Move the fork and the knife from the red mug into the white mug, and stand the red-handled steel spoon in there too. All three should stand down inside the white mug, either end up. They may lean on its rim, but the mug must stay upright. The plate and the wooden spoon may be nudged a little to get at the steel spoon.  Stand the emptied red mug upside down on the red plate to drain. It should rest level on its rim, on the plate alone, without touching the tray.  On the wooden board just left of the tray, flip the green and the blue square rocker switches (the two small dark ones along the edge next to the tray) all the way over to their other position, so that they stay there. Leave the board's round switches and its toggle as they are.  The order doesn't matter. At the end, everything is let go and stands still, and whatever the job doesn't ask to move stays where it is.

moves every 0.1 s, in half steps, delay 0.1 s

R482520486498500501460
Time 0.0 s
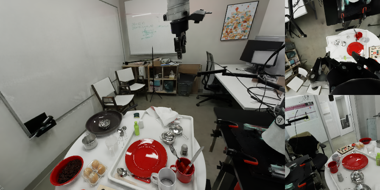C526 R545525404520597512454520414088e631437332

R464538469495498504460
R446556455495498506460
R449552458496498505460
R448554457496498505460
R445556456495500506460
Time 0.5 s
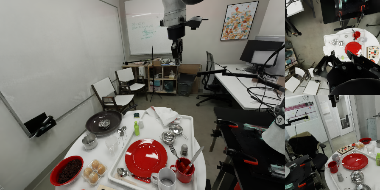C526 R539533398518598510456517412045e628437333

R438560451493500508460
R450550460495500506465
R449552458495500506475
R445552456495500506486
R440558450493500508500
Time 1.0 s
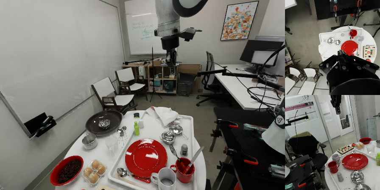C526 R530542391515599507457513411000e622437335

R448548457495500506500
R448552457495500506500
R445554456495500506500
R438560451493500508500
R449550458495502506500
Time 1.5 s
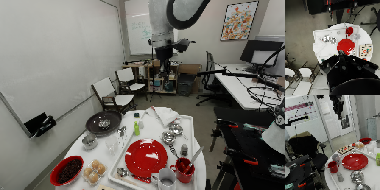C526 R521552383511599504459508409000e615439337

R448552457494502505500
R445552456495502506500
R437556452493500508500
R443546460495500506500
R440550460494500505500
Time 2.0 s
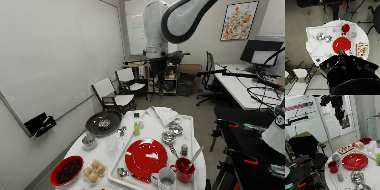C526 R512563375508600501460504408000e607441339

R436552458494500505500
R428556454493500508500
R438548461495502506500
R437550460494502505500
R436552458494502505500
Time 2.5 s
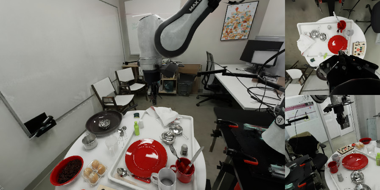C526 R505571368505600498461500408000e599444341

R428556454493500508500
R437548460495500506500
R436552458494500505500
R433554458494500505500
R428558454492500506500
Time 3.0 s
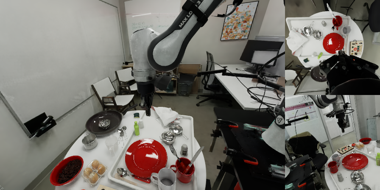C526 R495582360502600494463495407000e589449343

R437548462495502506500
R436552461495502506500
R433554458493502508500
R428558451492500506500
R437550460494500505500
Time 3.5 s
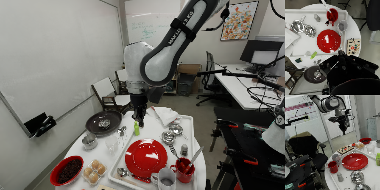C526 R486591352499600491465491407000e580456345

R434552459494500505500
R430556457493502508500
R427560452493502508500
R437550460495502506500
R436554458494500505500
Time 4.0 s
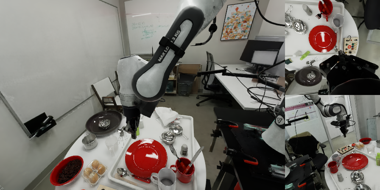C526 R477601344496599487467487407000e572464345

R432556456493500508500
R424560452493500508500
R434552459495500506500
R433554458494500505500
R429556456493500508500
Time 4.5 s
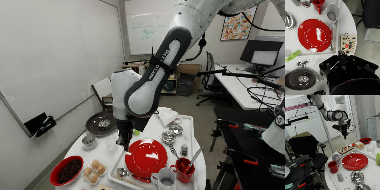C526 R468611337494599484469483406000e564474345

R422560453493500508500
R433552460493502508500
R433556460493500508500
R430560457493500508500
R425564454493500508500
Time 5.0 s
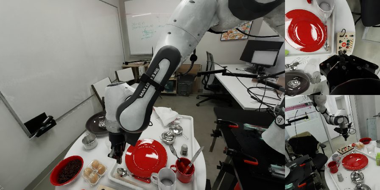C526 R459621329491598480470478407000e558486344

R434554462495500506500
R439562466495500506500
R443568470496500505500
R445570474496500505500
R453558478
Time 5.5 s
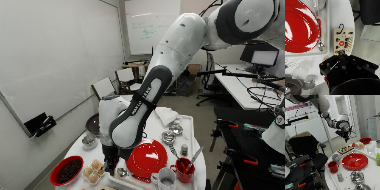C526 R452632323489597478471475407000e553498343

R460554483
R466546488
R470540490
R474536492
R476530495
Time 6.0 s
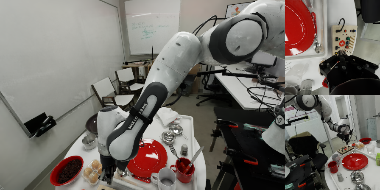C526 R449640321488596477471474408000e551508341

R479526496
R480522497
R482520496
R483520498
R485518496
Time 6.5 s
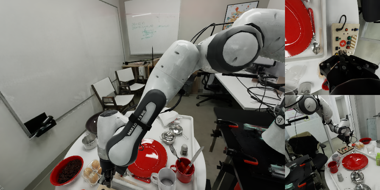C526 R447644320488596476471474408000e550513340

R487512500
R489508498
R490504500
R490500500
R493500500
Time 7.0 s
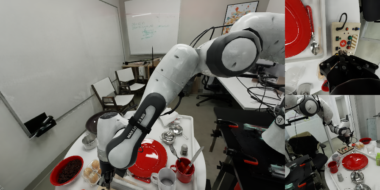C526 R447646320487596476471473408000e550515340

R493500500
R496502501
hold
hold
hold
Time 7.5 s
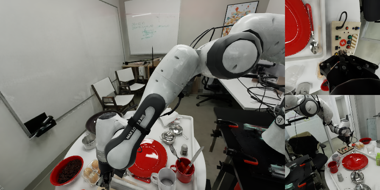C526 R446646320487596477472474408000e550516339

hold
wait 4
R499516498
R496536498500498500500
R493548498
R490554497
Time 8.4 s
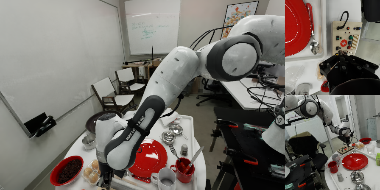C526 R446649320488597477472474407000e550519339

R488544497
R489534498
R489526498501498502500
R490520500
R491516502
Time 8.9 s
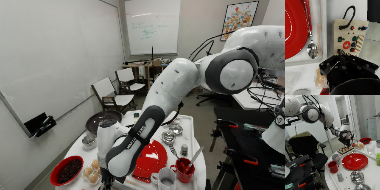C526 R445656319489597477473474407000e550526337

R492514503
R492512503
R492512503
R495514504
R495516504
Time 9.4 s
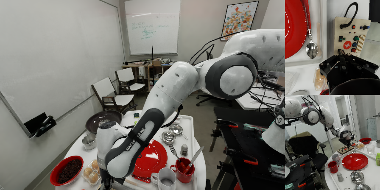C526 R445657319489597477474474407000e550529337

R497518502
R497520502
R497524502
R498522501
R500522503
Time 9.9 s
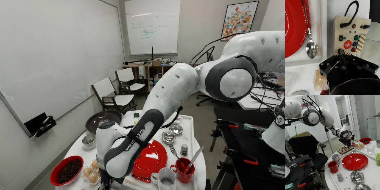C526 R444657319489597476474474407000e550530337

R501524502
R501524502
R501524502
R501522502
R501524502
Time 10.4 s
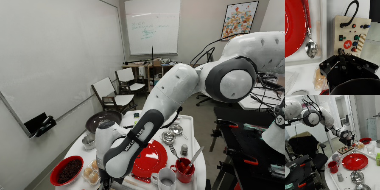C526 R444657319489597476474474407000e550530337

R504524502
R504500502
R506476501
R522460496
R537446492
R565450486
R585458484
R582470489
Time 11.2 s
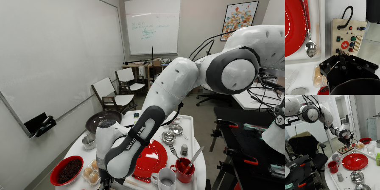C526 R446654317488597477475475407000e550524337

R575490494
R563502498
R547504500
R533506500
R520504500
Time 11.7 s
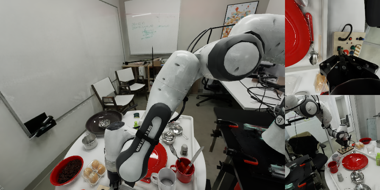C526 R456656316490597478475476406000e550517338

R510504500497504502500
R506504501498504504500
R504506499498504504500
R503508500498504504500
R502510499498504504500
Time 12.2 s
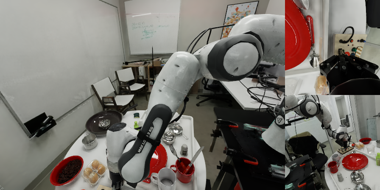C526 R457657316490597478475476406000e550517338

R502514499498504504500
R500516500498504504500
R500520500498504504500
R500522500498504504500
R500524500498504504500
R502522499
R502522499
R502522499
R502522499
R502522499
R502522499
R502522499
R502522499
R500498500
R500474500498504504500
R494456512505508506520
R486436525510512510520
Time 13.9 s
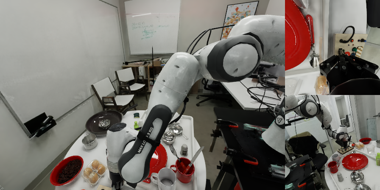C526 R456657316489597478475476406002e550516337

R480426543521520514518
R478424557530524517508
R490442540524520512500
R504460519516514508500
R514476505508510504500
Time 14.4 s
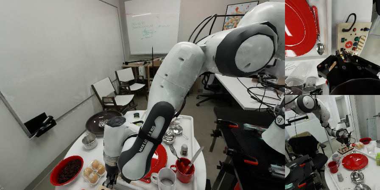C526 R449647324480598491469485406020e550510333

R518486507504508502500
R518488507501506502500
R515488506
R517490502
R517494500
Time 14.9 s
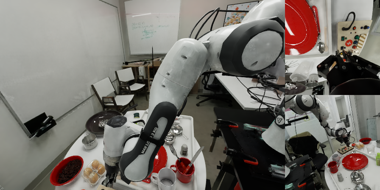C526 R450646325478597494466486407020e550508331

R516500498
R512502499
R504504499
hold
R494502499
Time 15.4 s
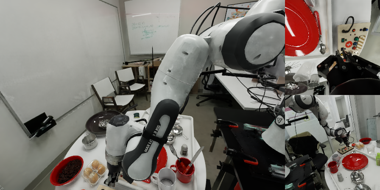C526 R452645324479598494466487407020e550506331

R494502499
R494502499
R494502499
R494502499
R496502498
R496502498
R496502498
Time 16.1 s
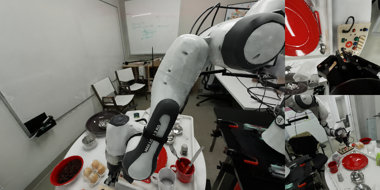C526 R452645325479598494466487407020e550506332

R496504498
R497504500
R497504500
R498506501
R498506501
R523516518502498486490
R546526535503494470490
R544522535504494472492
R546524545506494468500
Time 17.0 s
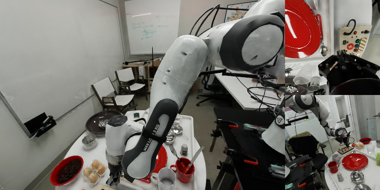C526 R455647326486599494465489407010e550507332

R553528550505492464500
R554538545505490464500
R546544541504490469500
R528552531503492480500
R516554521503494488500
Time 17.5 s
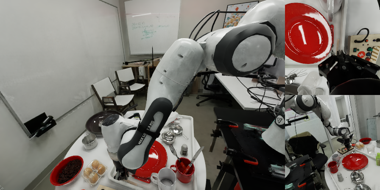C526 R465654335507600496466499406010e550511335

R507544512502494493500
R504534512502494496510
R501524512500494497510
R501514512500496497508
R502508516
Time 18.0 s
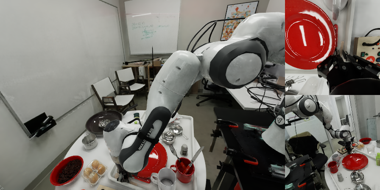C526 R466661337509600496467500406020e549518336

R504504519
R506500518
R507500520500494497500
R510500520500494497500
R509500518
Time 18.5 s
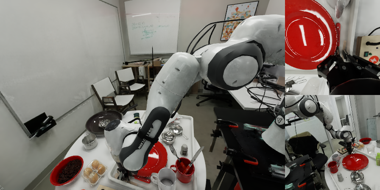C526 R466662339509600496467499406020e549519337

R509500516
R509498508
R508498507
R508498504
R508498504
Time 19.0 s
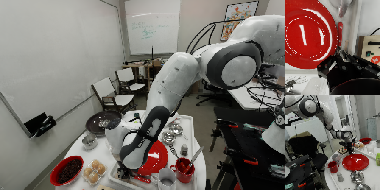C526 R467662340509600496467499405020e549519338

R508498504
R508498504
R507498502
R504498499
R503498498
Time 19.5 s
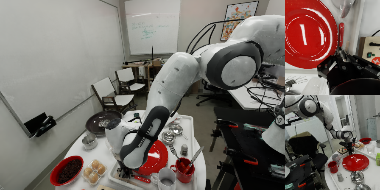C526 R467662341510599497469500405020e549519338

R502496496
R500496497
R500496497
R500496497
R500496497
R500496497
R500496497
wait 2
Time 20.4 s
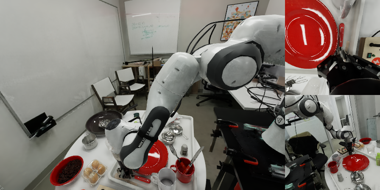C526 R468662341510599497470500405020e549519337

hold
hold
hold
hold
hold
